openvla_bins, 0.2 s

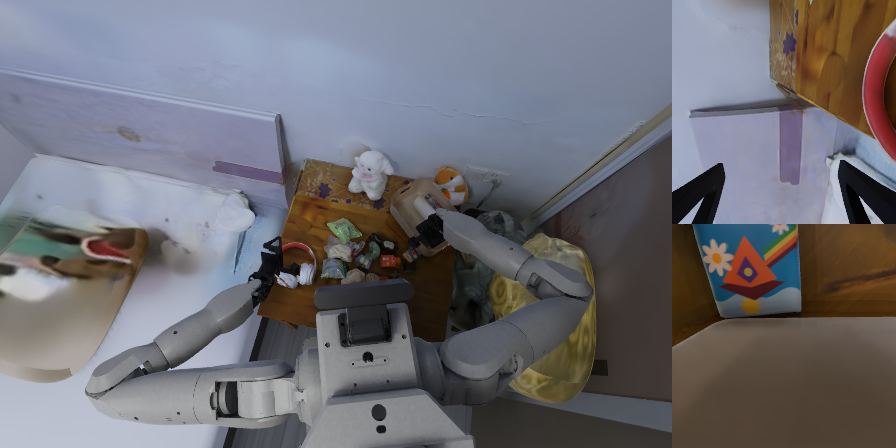R 380 61 1413, 2 38 93, -53 -78 33, 62. L -211 84 1260, 23 -65 73, -8 73 68, 79. Camera 1375, -2 -38 -92

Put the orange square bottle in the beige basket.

126 122 109 127 128 128 175 128 128 128 128 128 128 228
